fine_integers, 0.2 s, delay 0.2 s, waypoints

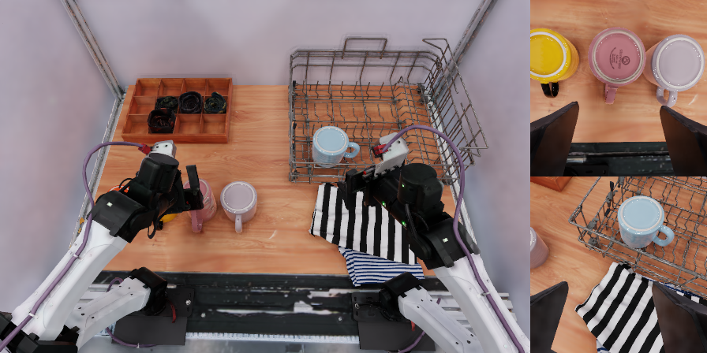R 238 -193 261, 84 40 -36, 43 -90 0, 85. L 211 220 196, 69 -7 -72, 6 -99 15, 85. Camera -166 -1 948, 50 3 -86, 2 -100 -2
23750,-19266,26118,-23401,-5267,-16125,8507,21137,22049,19646,28031,1673,11091,8519

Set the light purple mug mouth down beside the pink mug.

23742,-19240,26101,-23432,-5234,-16110,8595,23040,26096,20646,27113,-235,12835,8554
